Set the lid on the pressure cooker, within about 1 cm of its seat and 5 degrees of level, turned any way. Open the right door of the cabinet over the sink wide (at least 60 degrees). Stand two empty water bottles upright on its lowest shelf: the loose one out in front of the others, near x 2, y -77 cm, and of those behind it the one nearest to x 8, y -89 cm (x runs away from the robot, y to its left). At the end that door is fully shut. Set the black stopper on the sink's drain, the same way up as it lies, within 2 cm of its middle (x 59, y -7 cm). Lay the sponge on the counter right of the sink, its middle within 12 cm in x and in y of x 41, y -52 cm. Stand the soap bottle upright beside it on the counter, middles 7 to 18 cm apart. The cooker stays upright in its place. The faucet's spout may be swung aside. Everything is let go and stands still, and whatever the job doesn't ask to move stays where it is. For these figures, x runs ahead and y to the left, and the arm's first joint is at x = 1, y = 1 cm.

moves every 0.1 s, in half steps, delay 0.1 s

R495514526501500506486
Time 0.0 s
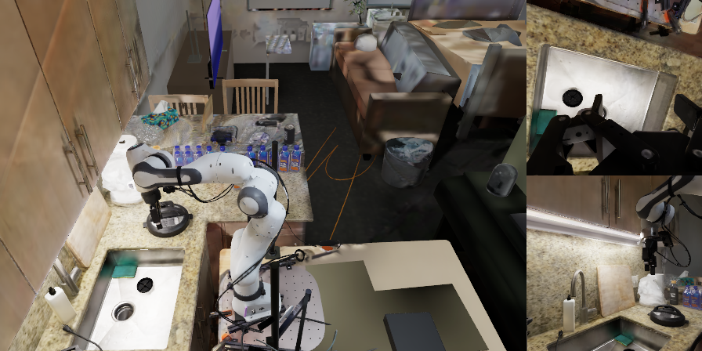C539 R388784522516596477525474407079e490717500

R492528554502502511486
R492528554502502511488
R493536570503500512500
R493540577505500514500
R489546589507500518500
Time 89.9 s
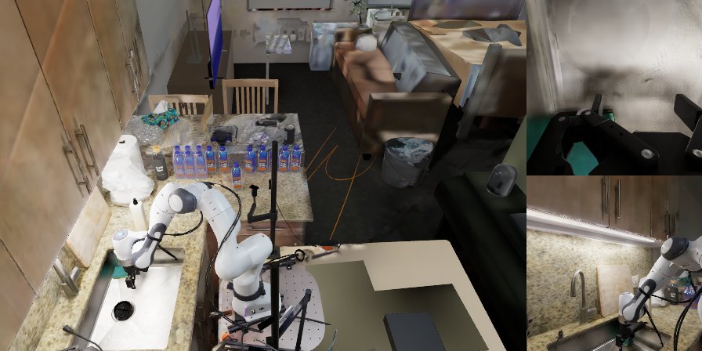C539 R333905538500600499501499400080e420762541

R513480500
R512488497
R511496496
R506502495
R502504497
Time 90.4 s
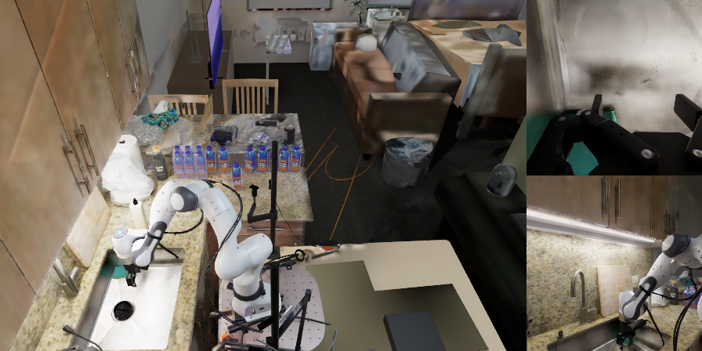C539 R335902538501600500501500400080e422759540

R497504498
R494502501
R493502500
R493502500
R493502500
R493502500
R493502500
R494502501
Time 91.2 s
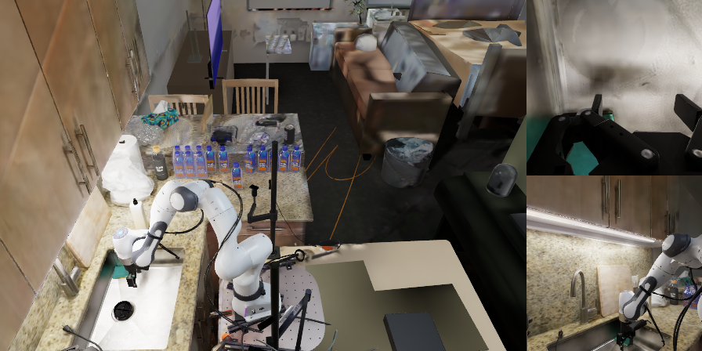C539 R335902538501600500501500400080e422759540

R493502502
R493502502
R494502501
R496504499
R498504499
R498504499
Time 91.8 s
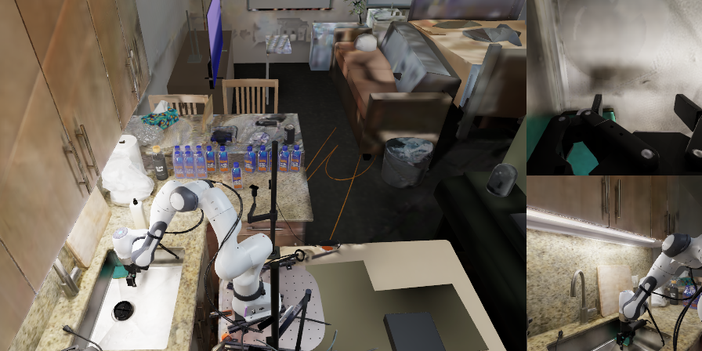C539 R335902538501600500500500400080e422759541

R498504499
R498510499
R499516502
R498516503
R496518505
R497520508
R497516508
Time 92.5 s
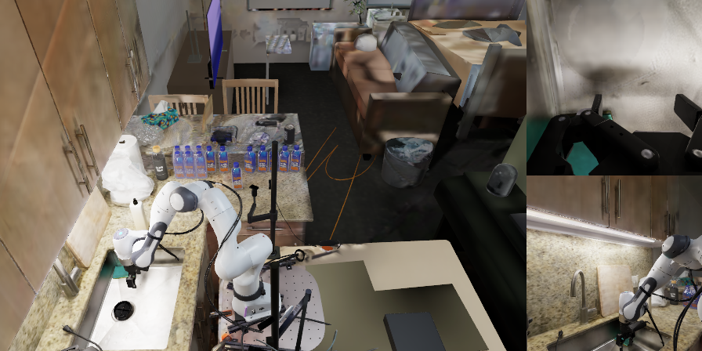C539 R334904537501600499500499400080e421760541

R498518509
R497520510
R497518510
R494514511
R490510510
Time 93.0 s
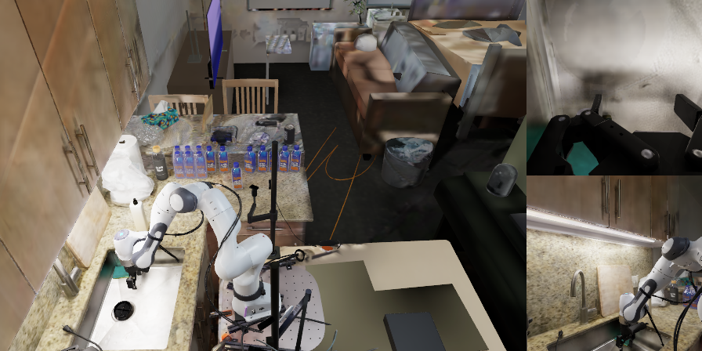C539 R334906537500600498499498400080e421762542

R486506509
R486506509
R486508509
R486508509
R487508510
